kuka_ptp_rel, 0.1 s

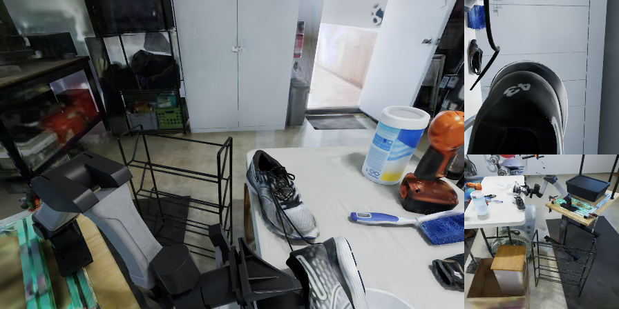R joints -69 136 68 85 -33 -81, 258 -531 74, 79 -56 25, -20 14 97, 51. Camera 70 -602 448, 57 63 -53, 73 -68 -2

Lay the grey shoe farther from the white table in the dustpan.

PTP_REL {A1 -0.06, A2 0.06, A3 0.05, A4 -0.01, A5 -0.05, A6 0.02}
GRIP(52.3)
